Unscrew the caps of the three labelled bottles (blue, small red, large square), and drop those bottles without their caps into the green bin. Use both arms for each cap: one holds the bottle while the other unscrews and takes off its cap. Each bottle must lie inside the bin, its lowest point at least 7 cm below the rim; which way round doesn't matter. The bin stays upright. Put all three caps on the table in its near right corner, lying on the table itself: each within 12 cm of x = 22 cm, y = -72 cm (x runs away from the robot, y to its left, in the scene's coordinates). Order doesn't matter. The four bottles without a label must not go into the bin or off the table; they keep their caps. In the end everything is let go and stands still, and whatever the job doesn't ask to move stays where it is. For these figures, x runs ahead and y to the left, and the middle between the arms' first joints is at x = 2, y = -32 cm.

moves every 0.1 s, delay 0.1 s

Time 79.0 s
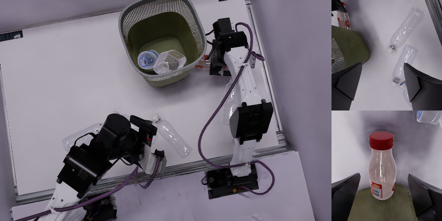C585 R547745320519598505492507401084 L487684246568572512481533407076

R487522509507501501500
R490518508506501501500
R493516506504501501500
R497510505503501500500
R499508503
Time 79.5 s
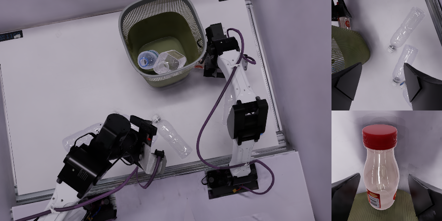C585 R543750322518598510492511401084 L487684246568572512481533407076

R500509499
R500509498
R500509497
R499507498
R499503499
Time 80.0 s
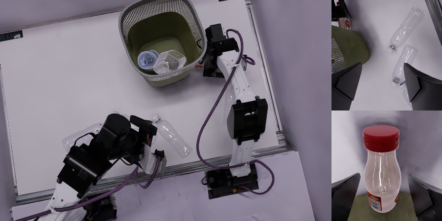C585 R543752322518598510491512401084 L487684246568572512481533407076

hold
hold
hold
hold
hold
R501499500500500500460
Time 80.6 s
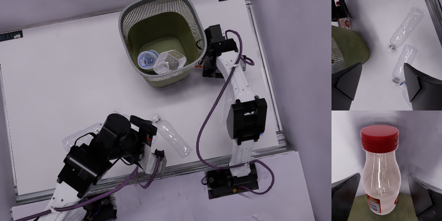C585 R543753322519598511491513401084 L487684246568572512481533407076

R500499500500500500460
R500499500500500500470
R500500500500500500486
R500500500500500500486
R500499500500500500486
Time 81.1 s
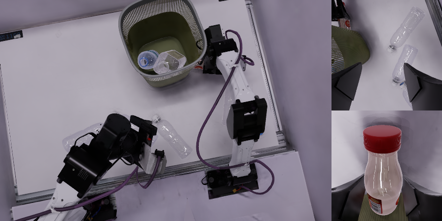C585 R543753322519598511491513401057 L487684246568572512481533407076

R507491495
R514482490
R524467482
R531452474
R533442471503495498490
R530438470506492496490
R518446467507484491490
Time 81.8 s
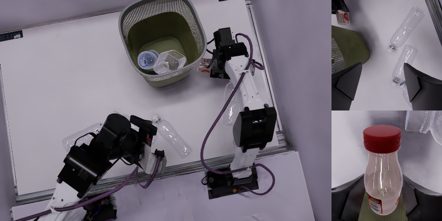C585 R550744315520598510490513401057 L487684246568572512481533407076

R510458465507479488490
R500469464508473483490
R490476466511468479490
R484477471514464477490
R483475476517463476490
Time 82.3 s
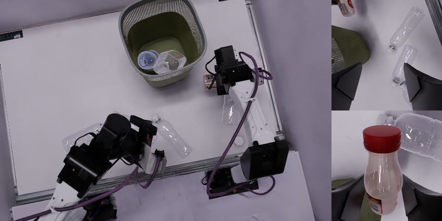C585 R551733296532592524524517404057 L487684246568572512481533407076

R485474480519464475490
R486474482519464475490
R486475481519465475490
R485475482519465475490
R484475481519465474490
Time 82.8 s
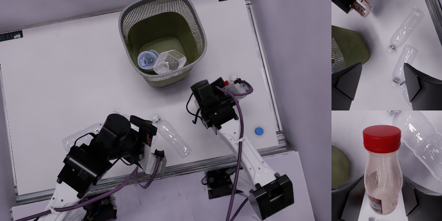C585 R543729282535576555570518431057 L487684246568572512481533407076

R483474481519466474490
R483474480519466475490
R483474479519467475490
R483474478519468475490
R481474477519468475490
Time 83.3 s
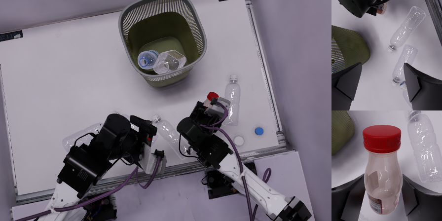C585 R535726270522557579595505470057 L487684246568572512481533407076

R481475476519468475490
R482476475519469475490
R482476474519470476490
R481476474518470476490
R480477473518470476490 L507506496498502500500
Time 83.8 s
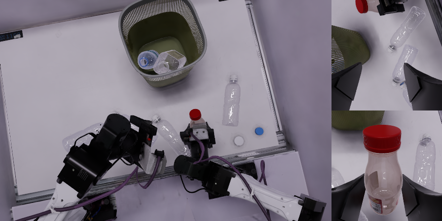C585 R526721255491536593595475519057 L487684246568572512481533407076

R480478471517470476490 L514512491496505500500
R481480472517471477490 L525522483492509500500
R482481472516473478490 L534529478489512499500
R487484481513480483490 L532527480489511499500
R490486487511486487490 L526525487489509499500
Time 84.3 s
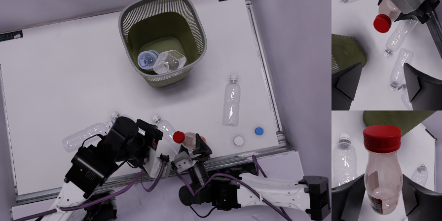C585 R517716242460527588569446548057 L493689241569572503474528408076

R496489496507494493490 L516518495492505499500
R498492499505498497490 L511512497494503499500
R499493501503499500490 L509509497495502499500
R499493501 L508509498495502499500
R498493501 L507509498495502500500
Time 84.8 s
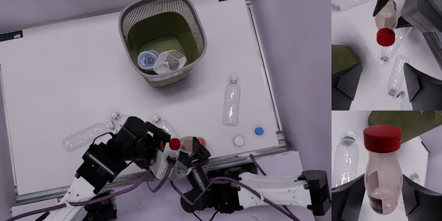C585 R517715241457526587562438549057 L495691240569572499471526408076

R498493501 L506509498495502500500
R498495501 L505509498496501500500
R499496501 L503506499497501500500
R499497500 L501502499
hold
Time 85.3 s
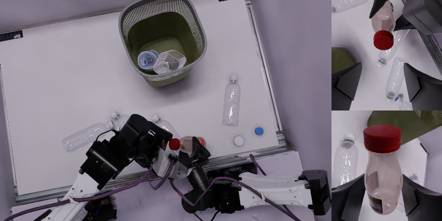C585 R516713241457524587563439548057 L497693240570572495470522407076

hold
hold
hold
L502501500495495501486
L505502499490490501486
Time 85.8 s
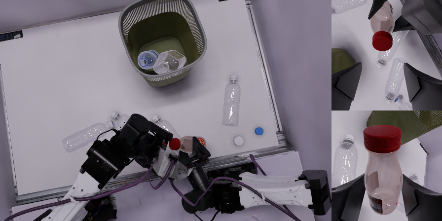C585 R517713241457523587563439548057 L497694239570571494471521407072

L509504499481480502490
L513504498475473502500
L517503498476473501500
L518504499479475501500
L519505501488482500500
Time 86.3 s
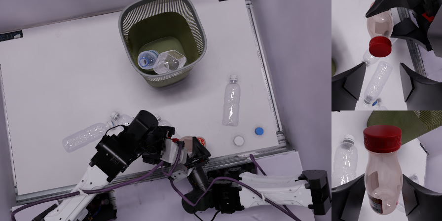C585 R516713241457523587563439548057 L501699238568572491494493400062

L519506503494488500500
L515504505499493499500
L509505506501495500500
L504505508502496501500
L501505507503497502500
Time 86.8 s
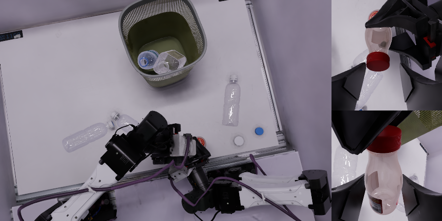C585 R516713241457523587563439548057 L506699237571570492502486401062

L500505506503497502500
L499505505503498502500
L499505505503498502500
L499504504502498502500
L499502503
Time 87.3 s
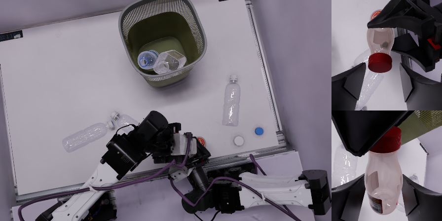C585 R517713241457523587563439548057 L506701238570571494504488401062

hold
hold
hold
hold
hold
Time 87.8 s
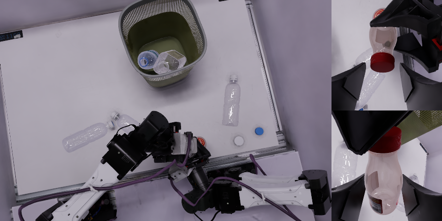C585 R517713241457523587563439548057 L506701239569572495505489401062

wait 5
L500499499500500500462
L500499499500500500462
L500499499500500500473
L500499500500500500486
L500499499500500500487
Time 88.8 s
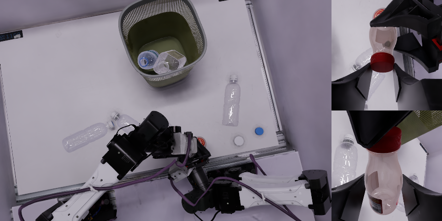C585 R517713241457523587563439548057 L506701239569572495505488401038

L500499499500500500487
L500499500491492500490
L500499500482483501490
L500498500466466502490
L501498499453454502490
L501498498443445503490
L501497498438440503490
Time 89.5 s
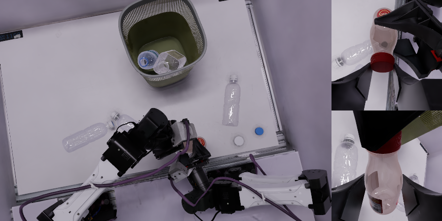C585 R517714241457524587563439548057 L506701238569572496538459417038

L501497499436438503490
L501496499435437503490
L500497499434436502490
L499495499435436502490
L496492500436436503490
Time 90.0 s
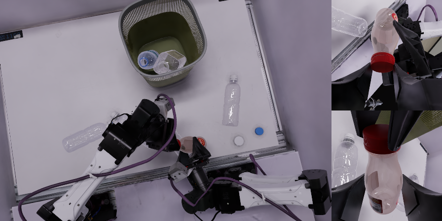C585 R517714241457524587562438548057 L506701238569572495572431497038

R498498500 L495489500437437504490
R498498500 L494487500441441503490
R499498501 L493487500444445503490
L492486501456456502490
L490485501466466501490
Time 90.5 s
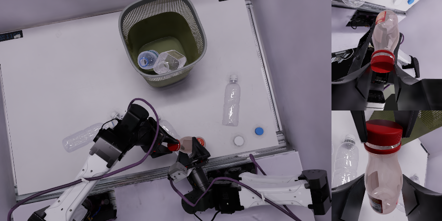C585 R516713240456523587563440548057 L505700238568573495541468586038

R502501500 L491487501478479500490
R502502500 L492489501487487499490
R502503500 L493492500492493499490
R502503500 L494493498495496499490
R502502500 L494493497497498499490
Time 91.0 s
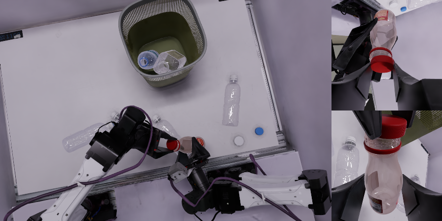C585 R516713241456523587564440548057 L505698239568573495524483596038

R502502500 L494493497498499499490
R502502500 L494494497
R502502501 L495496498
L498499498
hold
